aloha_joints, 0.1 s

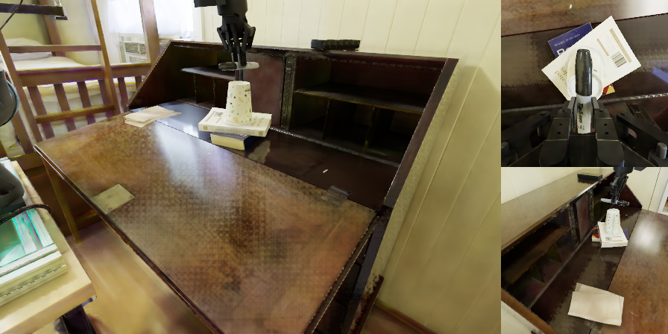R joints -207 -80 97 -116 -86 -202, 591 -136 224, 17 -2 -99, 8 100 0, 17. Camera 70 -665 294, 65 59 -47, 68 -73 2
[-3.616, -1.394, 1.687, -2.024, -1.509, -3.527, 0.20]

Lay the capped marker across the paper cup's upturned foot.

[-3.615, -1.383, 1.714, -2.062, -1.510, -3.526, 0.00]
